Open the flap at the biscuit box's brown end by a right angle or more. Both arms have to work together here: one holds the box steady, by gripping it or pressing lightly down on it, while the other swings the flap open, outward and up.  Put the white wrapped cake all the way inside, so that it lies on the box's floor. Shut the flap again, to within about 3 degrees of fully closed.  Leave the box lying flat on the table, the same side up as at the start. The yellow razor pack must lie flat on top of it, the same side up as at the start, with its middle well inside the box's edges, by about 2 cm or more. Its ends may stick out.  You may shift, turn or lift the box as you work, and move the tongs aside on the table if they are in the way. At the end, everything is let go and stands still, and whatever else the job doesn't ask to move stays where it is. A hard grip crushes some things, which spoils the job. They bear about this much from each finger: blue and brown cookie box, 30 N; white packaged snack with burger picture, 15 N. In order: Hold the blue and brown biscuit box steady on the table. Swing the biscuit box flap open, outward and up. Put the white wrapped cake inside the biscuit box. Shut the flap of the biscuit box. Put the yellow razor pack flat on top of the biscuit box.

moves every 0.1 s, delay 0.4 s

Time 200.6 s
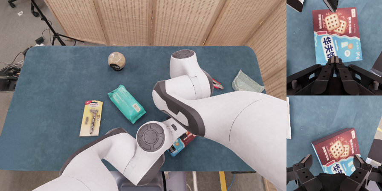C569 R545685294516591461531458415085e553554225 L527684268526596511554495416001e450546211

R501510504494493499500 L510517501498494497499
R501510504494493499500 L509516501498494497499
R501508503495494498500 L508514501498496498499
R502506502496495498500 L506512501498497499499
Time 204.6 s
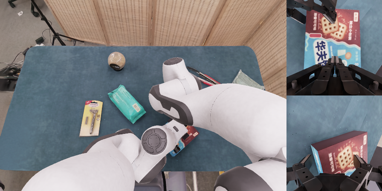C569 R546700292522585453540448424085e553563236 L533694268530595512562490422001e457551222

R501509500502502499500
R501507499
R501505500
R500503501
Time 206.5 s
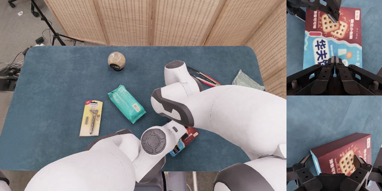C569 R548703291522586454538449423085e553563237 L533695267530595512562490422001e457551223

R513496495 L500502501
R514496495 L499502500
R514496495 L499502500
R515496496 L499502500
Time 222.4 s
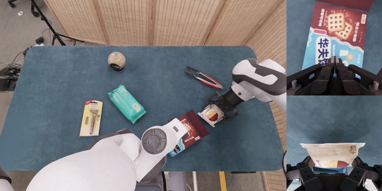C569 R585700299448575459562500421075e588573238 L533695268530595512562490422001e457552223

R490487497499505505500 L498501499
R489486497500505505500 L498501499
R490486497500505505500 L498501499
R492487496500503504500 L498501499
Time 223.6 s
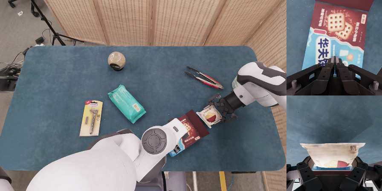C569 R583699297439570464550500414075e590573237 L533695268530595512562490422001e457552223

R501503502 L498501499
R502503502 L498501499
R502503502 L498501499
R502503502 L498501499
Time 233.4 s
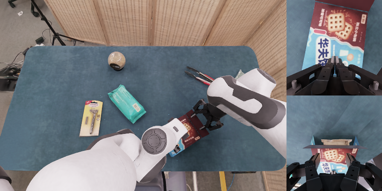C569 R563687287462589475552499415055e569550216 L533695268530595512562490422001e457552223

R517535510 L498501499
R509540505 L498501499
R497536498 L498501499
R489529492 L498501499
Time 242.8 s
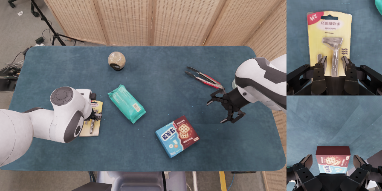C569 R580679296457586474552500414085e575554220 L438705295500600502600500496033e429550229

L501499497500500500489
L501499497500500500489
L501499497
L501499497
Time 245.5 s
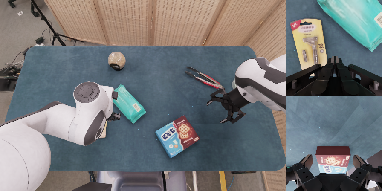C569 R580679296457586474552500414085e575554220 L462689291499600502599501486001e438544213

L462512506501495500519
L463515506501495499507
L465517506501495499500
L475519505500496499500
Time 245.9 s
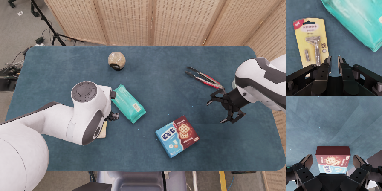C569 R580679296457586474552500414085e575554220 L458690291499600501599501490027e437544214

L483519504500496499500
L492521504
L497520504
L499516504
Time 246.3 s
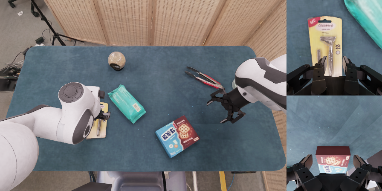C569 R580679296457586474552500414085e575554220 L448693292499600502600501496034e435545217

L499514505
L499512506
L499511507
L500508508
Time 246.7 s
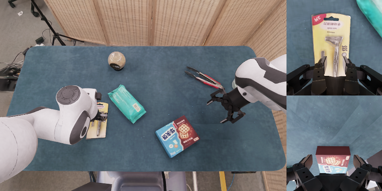C569 R580679296457586474552500414085e575554220 L445699292499600501600501499034e433547222

L500508508
L500508509
L500507509
L500506509
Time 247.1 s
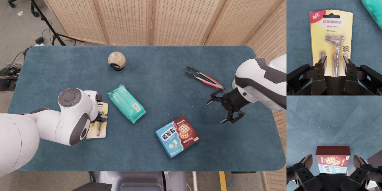C569 R580679296457586474552500414085e575554220 L445703291499600501600501499034e432549227

L500505509
L500503509
L500502509
L500501509
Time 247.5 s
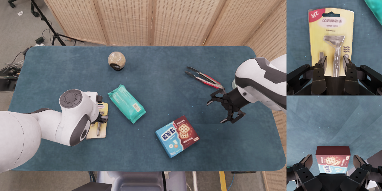C569 R580679296457586474552500414085e575554220 L445705291499600501600501499034e431549228

L500500509
L500500508501500500466
L500501506501500500466
L500501503500500500468
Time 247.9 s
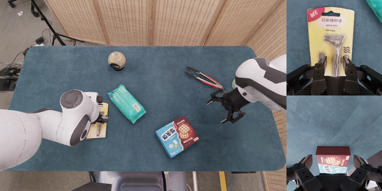C569 R580679296457586474552500414085e575554220 L445706291500600501600500499034e431550230

L500501500500500500484
L500501499500500500489
L500501499500500500489
L500501499500500500489
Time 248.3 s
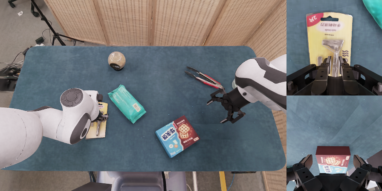C569 R580679296457586474552500414085e575554220 L445706293499600502600501499011e431550230

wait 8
L500496499
L500492499
L500481499
L500471499
L503448498500501500490
L506426497500504500490
L514410494500507501490
L512424492501506502490
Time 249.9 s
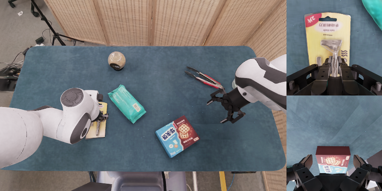C569 R580679296457586474552500414085e575554220 L446706294500600502600500500011e432549228

L519425488502506501490
L532433483501507500490
L544435478500508499490
L556438476500508499490
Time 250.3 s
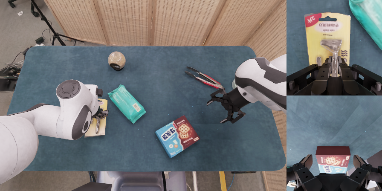C569 R580679296457586474552500414085e575554220 L449689295500600501600500497011e435545216

L564440476500509499490
L561451477500507499490
L556460477500505499490
L550469478500504499490
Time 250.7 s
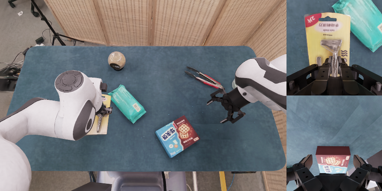C569 R580679296457586474552500414085e575554220 L457675293499600502600501492011e439542201

L535477481499503499490
L535480481498503499490
L538481481498503499490
L545480480498503498490
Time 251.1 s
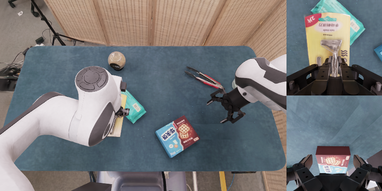C569 R580679296457586474552500414085e575554220 L475663289499600503599502485011e441542191

L539482481498503498490
L541486480498503498490
L543489480498503499490
L548491479497504499490
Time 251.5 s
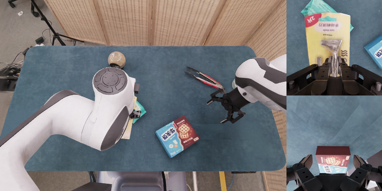C569 R580679296457586474552500414085e575554220 L485660287498600503598502482011e442542189

L541493482497503499490
L542496482496503499490
L543499483496504499490
L547501483496504500490
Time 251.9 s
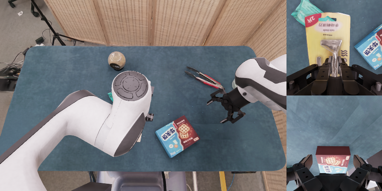C569 R580679296457586474552500414085e575554220 L496657284499600505598502479011e443543188

L539500485497504500490
L540503486498504501490
L540506487498505501490
L545509486499505501490
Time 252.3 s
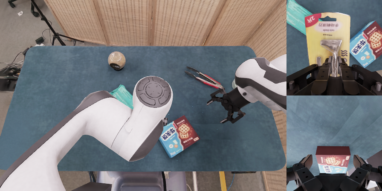C569 R580679296457586474552500414085e575554220 L508657280500600504597501476011e445543191

L537507488498505500490
L538512487498505500490
L537516488498505500490
L541520488499505501490
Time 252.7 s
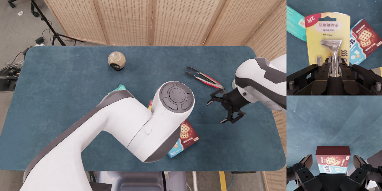C569 R580679296457586474552500414085e575554220 L519659277500600503596501473011e446543198

L534515488498504500490
L533520488498504500490
L530524491498505500490
L529528491499505501490
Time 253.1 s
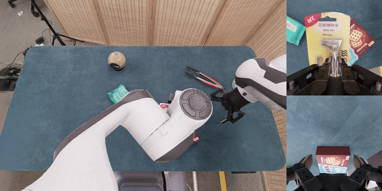C569 R580679296457586474552500414085e575554220 L529664275500600503595501470011e448544207

L525523492499504501490
L520522494499504500490
L515518497499504500490
L510514499500504501490
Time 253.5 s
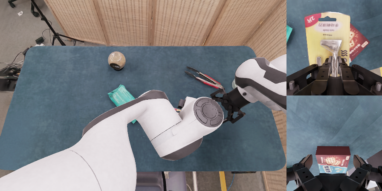C569 R580679296457586474552500414085e575554220 L539673272500600503594501466011e451548220

L508511500501504501490
L507506500501504501490
L506503499501504501490
L505501500501503501490
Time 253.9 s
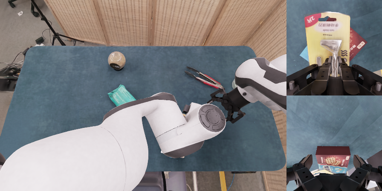C569 R580679296457586474552500414085e575554220 L544683270501600501593499464011e454553228

L504500501501503501490
L504500501501503501490
L504500501502504500490
L504498501502503500490
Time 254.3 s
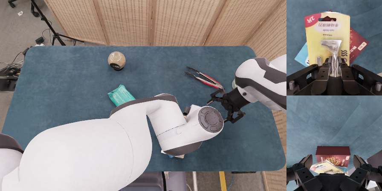C569 R580679296457586474552500414085e575554220 L545687270501600501592500461011e456555232

L503495501501503500490
L502492500
L502490501
L502490502
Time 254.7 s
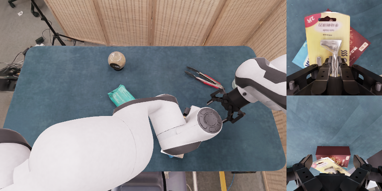C569 R580679296457586474552500414085e575554220 L545690270501600501592500460011e457557234

L502489502
L502490501
L500491500
L498493498
L496495498
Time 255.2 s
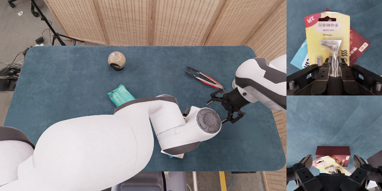C569 R580679296457586474552500414085e575554220 L545690270501600501591499459011e457557234

L496496499
L496497500
L497498500
L497499499
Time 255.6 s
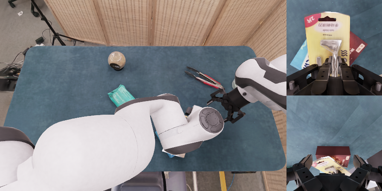C569 R580679296457586474552500414085e575554220 L547689270502600501591499458011e457557234

L498500498
L498501498
L498502498
L498502498
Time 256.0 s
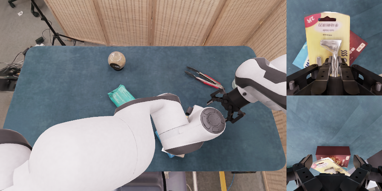C569 R580679296457586474552500414085e575554220 L546688271500600502590500457011e457556233

L498501498
hold
hold
hold
hold
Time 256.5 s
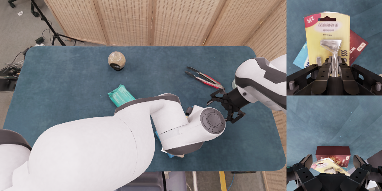C569 R580679296457586474552500414085e575554220 L546688270500600502590501457011e457556233

L501507500
L501515500
L501518500
L502520500
L505519501
L507517501
L508515501
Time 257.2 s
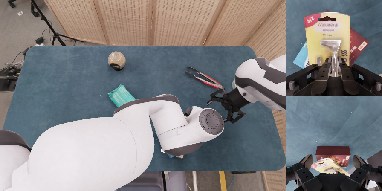C569 R580679296457586474552500414085e575554220 L544689270500600502591500458011e457556233

L508513501
L508512502
L508511502
L508511502501500500523
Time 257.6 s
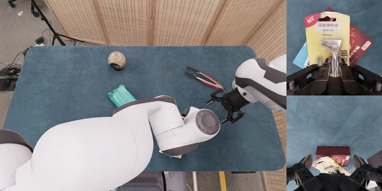C569 R580679296457586474552500414085e575554220 L543691270500600501591500458011e457557233

L507510502501500500523
L507508502500499500523
L506504503500499500512
L505500504
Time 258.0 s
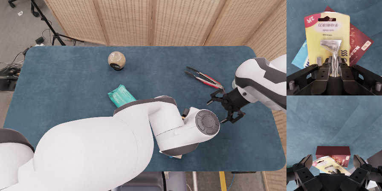C569 R580679296457586474552500414085e575554220 L544692270500600501590500457011e458557234

L502498504
L500499502
hold
L498499499
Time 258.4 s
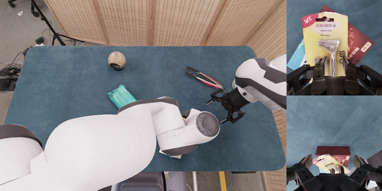C569 R580679296457586474552500414085e575554220 L545695270501600502591500458034e459559236

L498499498
L498499499
L498490499
L498482499
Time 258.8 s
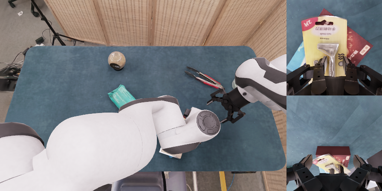C569 R580679296457586474552500414085e575554220 L546694271501600502591500458034e459559236

L494464497
L490448493
L477440485
L464439479
L452450473501501501540
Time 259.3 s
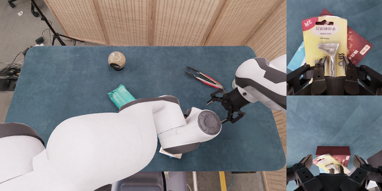C569 R580679296457586474552500414085e575554220 L546693271500600502591501458034e458558234

L446463472502501501540
L448474474503501502540
L458484481503501501537
L457481479502501501525
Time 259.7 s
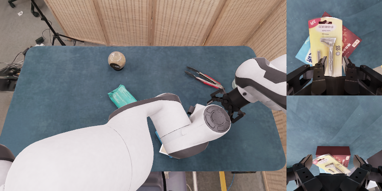C569 R580679296457586474552500414085e575554220 L545679268502600500591499459035e455552226

L455475476501500500513
L461479481
L469485488503500500500
L478492494503500500500
